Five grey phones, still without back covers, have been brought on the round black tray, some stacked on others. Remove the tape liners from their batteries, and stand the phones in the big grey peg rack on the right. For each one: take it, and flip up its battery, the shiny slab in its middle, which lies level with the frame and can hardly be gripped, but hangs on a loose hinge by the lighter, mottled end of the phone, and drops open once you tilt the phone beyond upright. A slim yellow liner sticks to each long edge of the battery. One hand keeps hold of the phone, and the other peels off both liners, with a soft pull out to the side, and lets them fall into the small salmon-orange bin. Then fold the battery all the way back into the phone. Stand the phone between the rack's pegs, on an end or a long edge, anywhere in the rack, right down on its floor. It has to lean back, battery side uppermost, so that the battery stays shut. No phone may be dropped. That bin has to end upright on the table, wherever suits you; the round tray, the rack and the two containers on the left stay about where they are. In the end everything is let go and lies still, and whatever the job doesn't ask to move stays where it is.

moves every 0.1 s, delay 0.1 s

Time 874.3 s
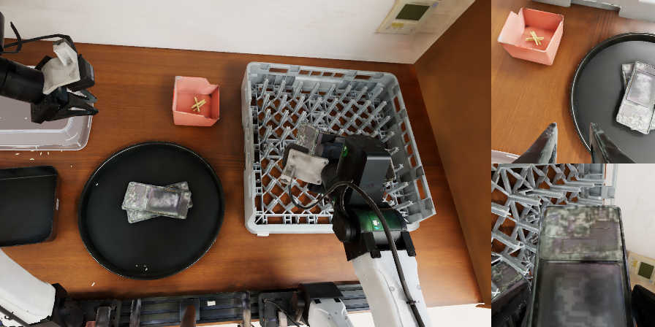C565 R562632319511563577502422563073 L445631333563575522528505404024

R517492506485503490490
R518493505484503490490
R519494505484503490490
R520494505484503489490
R520495505484503489490
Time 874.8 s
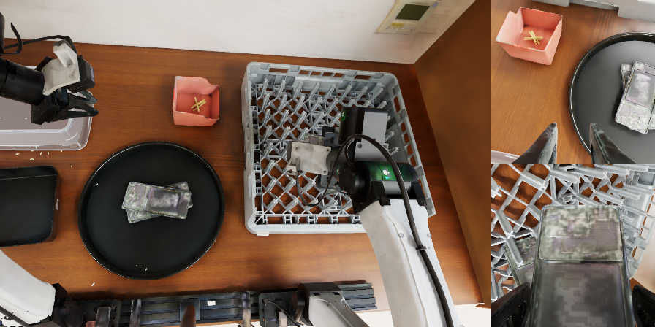C565 R567635319520582554497446584073 L445631333563575522528504404024

R520497505483503489490
R521497505483503489490
R521498505483503489490
R516495506490502491490
R515495506491501492490
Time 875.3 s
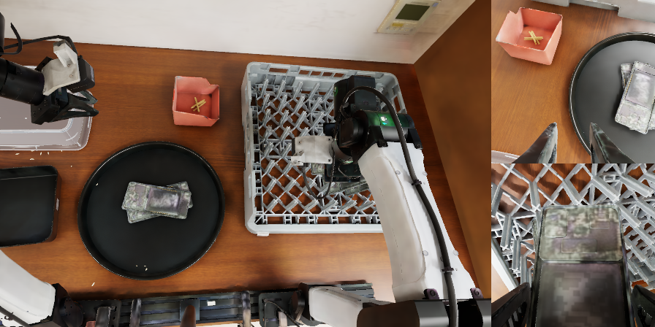C565 R572639319530591527496473596073 L445631333563575522528504404024

R515495503490501492490
R516496504489501492490
R513496504493501493490
R512495504494500493490
R513495503493500493490
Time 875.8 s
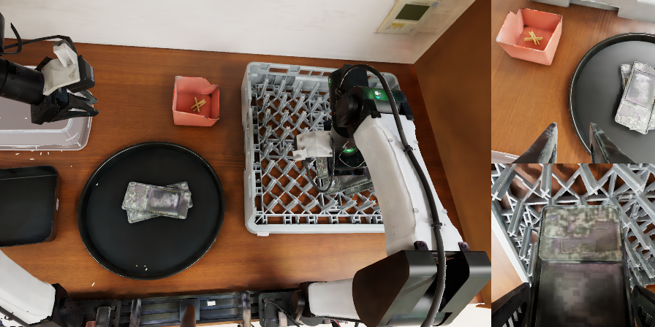C565 R575640319536592513496488599073 L445631333563575522528504404024

R514497503491501493490
R514498503491501493490
R511496503494500494490
R509494503498500495490
R508492503500500496490
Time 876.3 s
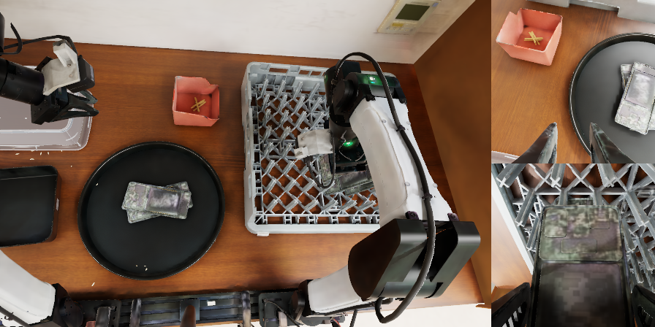C565 R577642319540592501497500600073 L445631333563575522528504404024

R507493502500500496490
R507493502500500496490
R506494502500500497490
R505495502
R504497501
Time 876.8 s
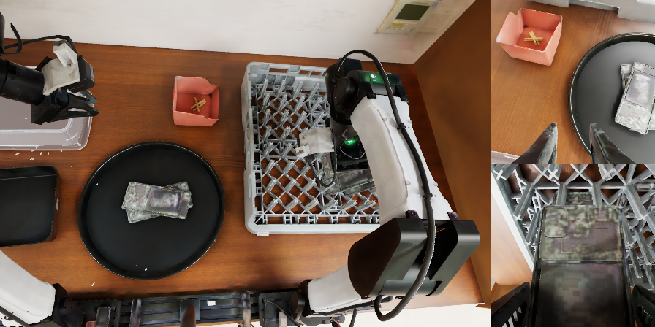C565 R579641320542591502497500600073 L445631333563575522528504404024

R502499500
hold
hold
hold
R500513499500499500490
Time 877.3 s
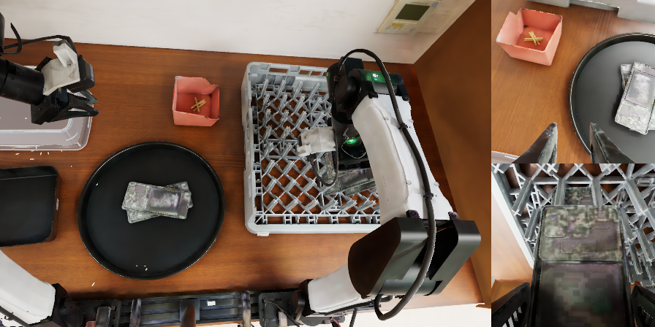C565 R579640320543590502497500600073 L445631333563575522528504404024

R501525498500498500490
R500539495
R499542492
R498530492
R497526493
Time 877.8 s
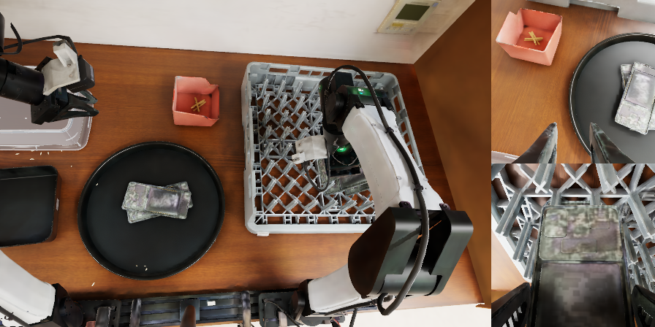C565 R580651321543590502496499600073 L445631333563575522528504404024

R497525494
R497525494
R497522493
R497520494
R497519494
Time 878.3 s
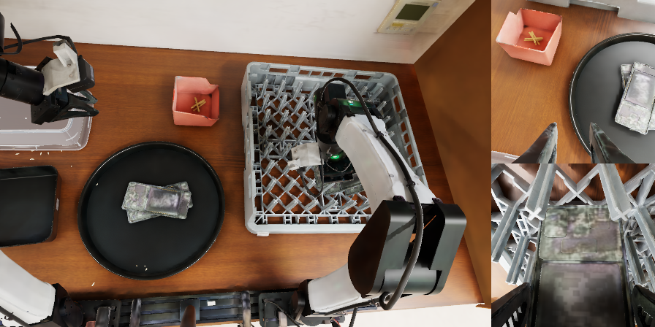C565 R579658320543590503496499600073 L445631333563575522528504404024

R497518494
R497516493
R498516493
R499516493
R499516493
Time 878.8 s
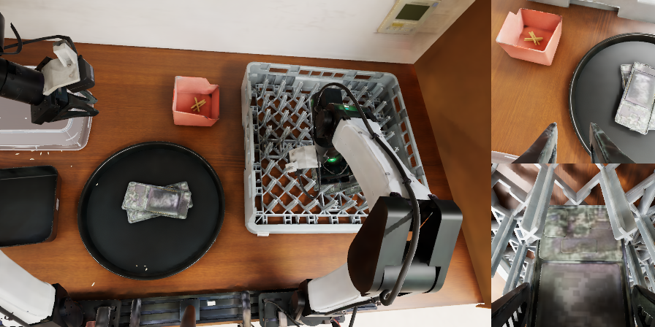C565 R579661320543590503496498600073 L445631333563575522528504404025

R499515493
R499513493
R500510493
R500509493
R500509493
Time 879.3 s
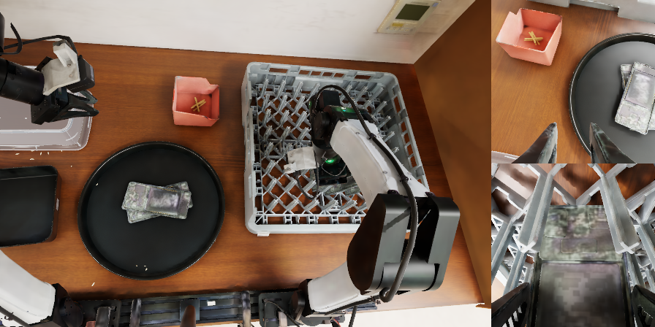C565 R578663320542591503495499600073 L445631333563575522528504404025

R500507494
R501504496
R501502498
R501502498
R501502498
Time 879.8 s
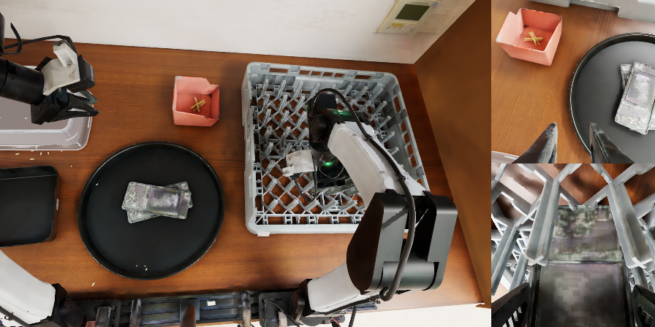C565 R578665319543590502495500600073 L445631333563575522528504404025

R501502498
R501502498
R501502498500500500520
R500502498500500500521
R500501498500500500515
R498498502
